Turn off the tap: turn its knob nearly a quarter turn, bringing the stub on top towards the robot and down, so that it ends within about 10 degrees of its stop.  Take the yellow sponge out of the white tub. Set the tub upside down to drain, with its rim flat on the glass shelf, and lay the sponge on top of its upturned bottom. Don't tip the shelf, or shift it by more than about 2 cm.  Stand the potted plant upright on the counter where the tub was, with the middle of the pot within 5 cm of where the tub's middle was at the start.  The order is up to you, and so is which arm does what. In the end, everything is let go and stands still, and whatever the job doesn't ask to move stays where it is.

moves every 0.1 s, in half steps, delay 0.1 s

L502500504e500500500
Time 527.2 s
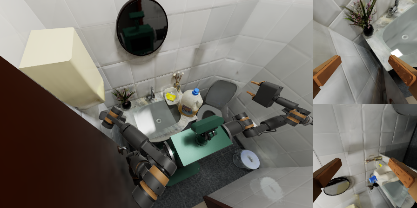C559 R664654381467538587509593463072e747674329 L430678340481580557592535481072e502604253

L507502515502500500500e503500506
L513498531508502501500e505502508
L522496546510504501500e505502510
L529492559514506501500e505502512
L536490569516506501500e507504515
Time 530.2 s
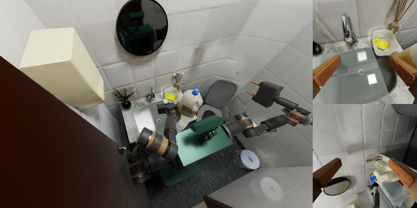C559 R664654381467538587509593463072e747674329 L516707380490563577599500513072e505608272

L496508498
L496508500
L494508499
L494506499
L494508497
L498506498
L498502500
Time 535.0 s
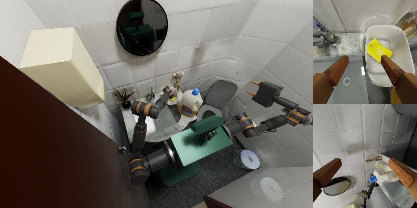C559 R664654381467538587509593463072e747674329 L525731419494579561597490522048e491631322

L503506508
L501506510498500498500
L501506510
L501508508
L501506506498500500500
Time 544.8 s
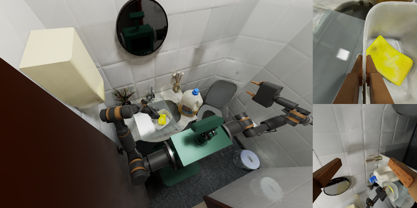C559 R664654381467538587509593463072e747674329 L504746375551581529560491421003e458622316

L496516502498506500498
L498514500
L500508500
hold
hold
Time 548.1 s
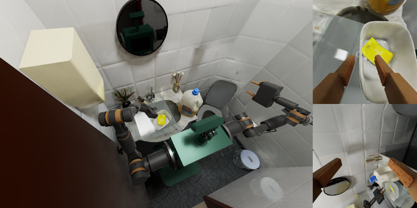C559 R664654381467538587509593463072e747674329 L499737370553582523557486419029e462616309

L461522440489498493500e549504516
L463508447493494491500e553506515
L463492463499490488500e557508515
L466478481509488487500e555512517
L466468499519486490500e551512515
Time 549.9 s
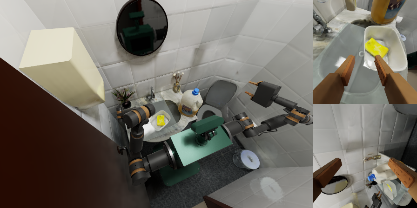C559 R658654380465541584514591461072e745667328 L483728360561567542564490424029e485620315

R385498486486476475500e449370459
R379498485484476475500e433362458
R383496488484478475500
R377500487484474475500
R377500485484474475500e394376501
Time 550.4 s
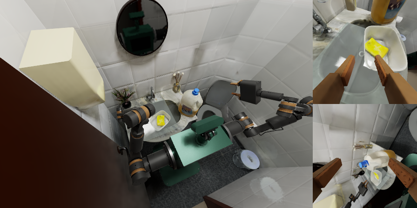C559 R627654377459561568543579456072e729635324 L483728360561567542564490424029e485620315

R377500485484476473500e381386502
R379502487484476475500
R379510487482474474500
R379520485484474475500e365426530
R381530483484476475500e360440522
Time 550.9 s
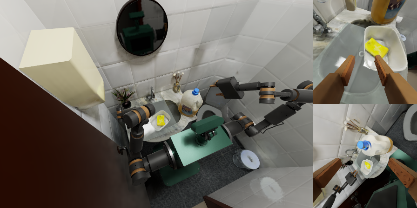C559 R595655372461579547570559459072e699608331 L483728360561567542564490424029e485620315

R387540486484478475500
R387550484484476477500
R389558482484474477500e356480538
R391562482484474475500e351492529
R391562486486478477500
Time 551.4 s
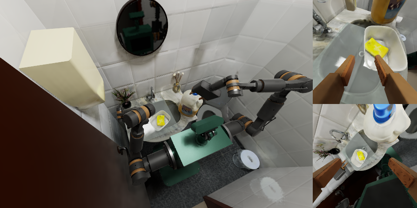C559 R565666368471592527589536471072e662599341 L483728360561567542564490424029e485620315

R389564482484476477500
R395566481484476477500
R399570483486478479500e354544513
R407576484489482483500e368546492
R417578487491486485500
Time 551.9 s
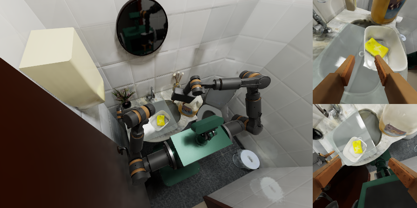C559 R538683364487599509598515487072e624607351 L483728360561567542564490424029e485620315

R427582488491488487500
R433586486493490489500e406560496
R439590487495492492500e413562488
R441590489495492492500
R451590490495492493500
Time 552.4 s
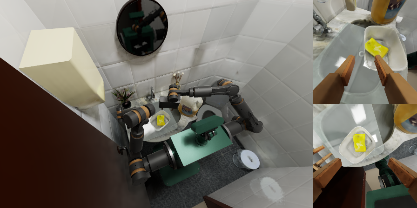C559 R519705361496600502600504496072e598622351 L483728360561567542564490424029e485620315

R457592490496494496500
R470586493498496496500
R480582494498498496500
R490558497
R498538498
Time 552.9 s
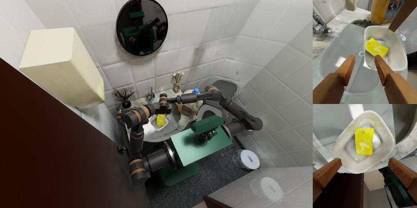C559 R511726360500600500600500500072e585637353 L483728360561567542564490424029e485620315

R500518500
R502506500
hold
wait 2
R500508500
R500516500
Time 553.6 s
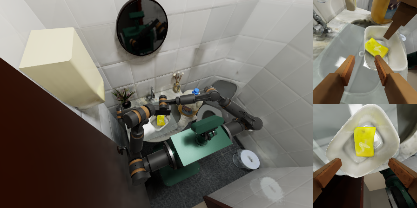C559 R511730359500600500600500500072e584639353 L483728360561567542564490424029e485620315

R500532500
R500544502
R500554500
R500558502
R502556500
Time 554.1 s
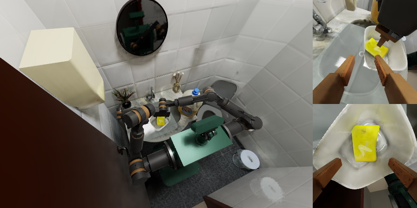C559 R510740360500600500600500500072e582642355 L483728360561567542564490424029e485620315

R502552500
R502536500
R502524500
R500512500
hold
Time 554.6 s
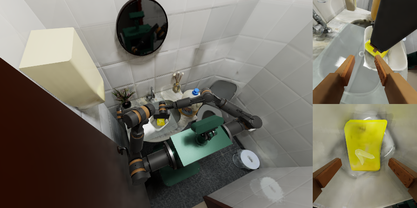C559 R511750360500600500600500500072e580647356 L483728360561567542564490424029e485620315

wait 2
R500502502
R500506502
R500512502498500500500
R500516504
R500518504
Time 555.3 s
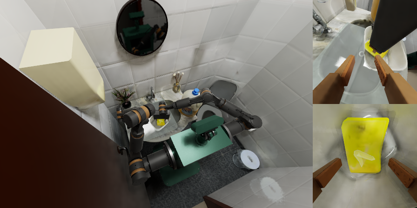C559 R511752360500600499600500500072e580648357 L483728360561567542564490424029e485620315

R502520502
R502520502
R500520500
R500520500
R500518500
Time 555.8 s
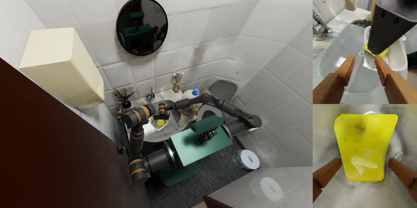C559 R511757361500600499600500500072e579651358 L483728360561567542564490424029e485620315

R500512500
R500508500
R500504500
hold
hold
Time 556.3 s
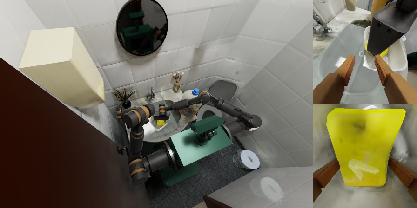C559 R511760361500600499600500500072e578652358 L483728360561567542564490424029e485620315

hold
R500510500
R500518500
R502520500
R502512500
R500504500500502500495
R500500500500502500495
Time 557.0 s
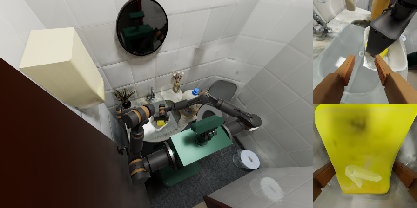C559 R511763361500600499600500500072e578654359 L483728360561567542564490424029e485620315

R500500500500500500493
R500500500500500500493
R500500500500500500493
R500500500500500500493
R500500500500500500495
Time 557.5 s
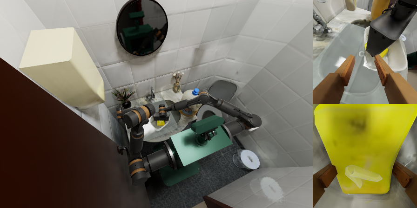C559 R511763361500600499600500499066e578654359 L483728360561567542564490424029e485620315

R500500500500500500495
R500500500500500500506
hold
hold
hold
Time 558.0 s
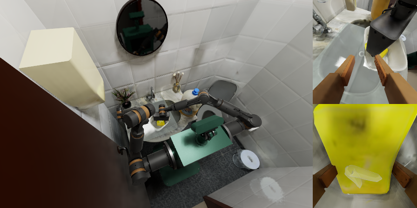C559 R511763361500600499600500499066e578654358 L483728360561567542564490424029e485620315

R500496500
R500494500
R500486500
R500478500
R500466500
R500458500
R498446502
R498436502
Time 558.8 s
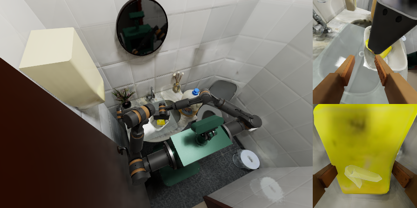C559 R511755361501600499600499500066e580649357 L483728360561567542564490424029e485620315

R500424502
R502416500
R508408503500504504500
R514404503497508506500
R526402506495512508500
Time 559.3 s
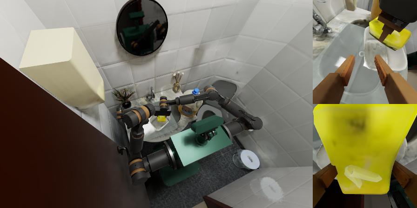C559 R512734361499600498600501498066e586638356 L483728360561567542564490424029e485620315

R534402507495516510500
R541400512495518512500
R545400510493520511500
R549402510493520511500
R549402510493520513500
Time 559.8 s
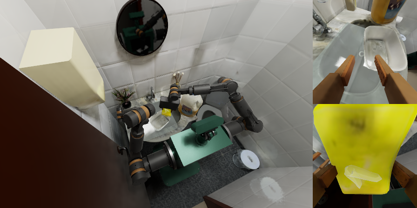C559 R522708363490599493598509482066e604620357 L483728360561567542564490424029e485620315

R553404513493522513500e595448514
R555406513493522513500e597456515
R557408513491520513500
R559408513491520513500
R559414515493520511500
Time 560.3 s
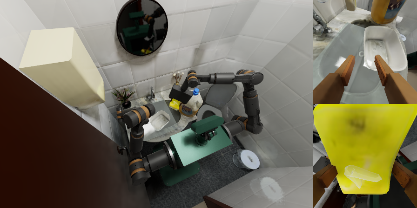C559 R537684366477597489591517462066e627608359 L483728360561567542564490424029e485620315

R557420515493520511500
R541444510495514510500
R528462506497508506500
R514482503e519500508
R504494502e509502509
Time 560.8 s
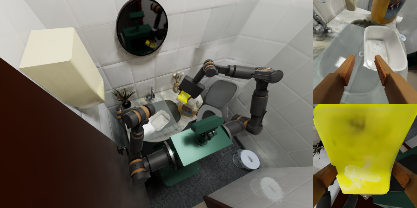C559 R548669368469594488584522450066e644603358 L483728360561567542564490424029e485620315

hold
hold
hold
L502508500500498498500e511512513
L510526503498492498500e547546538
L515546507496488500500e587586558
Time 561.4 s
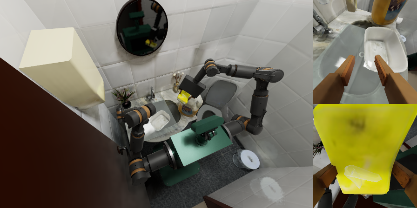C559 R548669368468594488584522450066e645603358 L484729361561566544566490425029e488623317

L519556508498490502500e605614561
L520552504500496504500e596614547
L516536501e564580526
L506516499e527534508
L500504498
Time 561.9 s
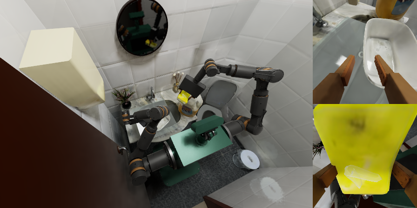C559 R548669368468594488584522450066e645603358 L488739363558567546570489429029e508644328

hold
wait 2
L504506502502500500500
L506510505
L511520509
L515528513
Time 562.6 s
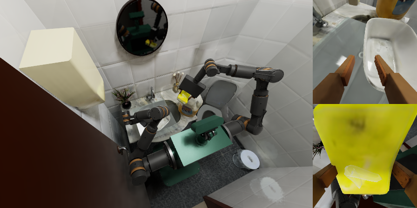C559 R548669368468594488584522450066e645603358 L489741363558567547570490429029e509646328

L519532514
L519532512
L513524507500500500500
L508516505
L504508502500498500470
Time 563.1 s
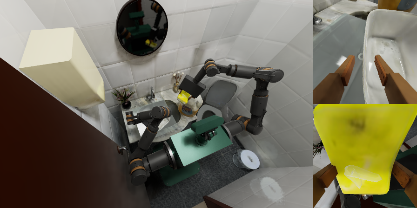C559 R548669368468594488584522450066e645603358 L493747367557567548570490429029e512651330

L502502500500500500470
L500500500500500500479
L500500500500500500490
hold
hold
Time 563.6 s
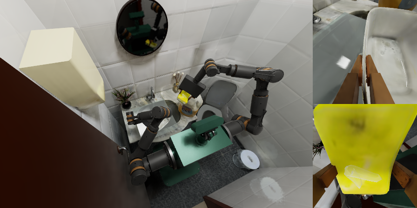C559 R548669368468594488584522450066e645603358 L493748367557567548570490430003e512651329

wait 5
L500492500
L500484500
L502472498497494494497
L504464496491488485497
L509460493484484477497
L511458491479480470497
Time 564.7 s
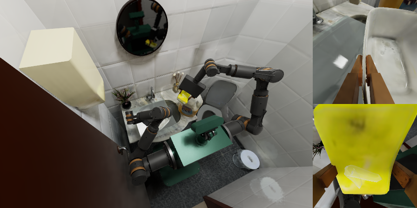C559 R548669368468594488584522450066e645603358 L494743366559565548573481434003e511647328

L515462487473476465497
L515466485469472461497
L515472485467472459497
L517474485468472457497
L517478485466474457497
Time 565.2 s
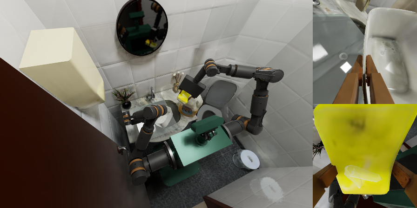C559 R548669368468594488584522450066e645603358 L498733362569555547572441464003e501638326

L515482485461478458497
L515484485461480458497
L515486485461480458497
L516490483457482460497
L516492483457484460497
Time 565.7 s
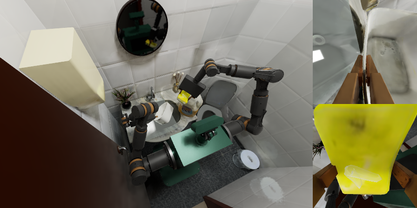C559 R548669368468594488584522450066e645603358 L502729358579543544546411504003e489635328

L517494485457484462497
L517494485455486462497
L516496483453488462497
L516500483453490462497
L515502485453492464497
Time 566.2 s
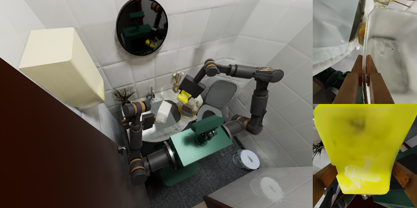C559 R548669368468594488584522450066e645603358 L507728354587530539509412547003e478637332

L515504485453492464497
L513506485455494468497
L513508485456498470497
L511506489468498477497
L509508493475498484497
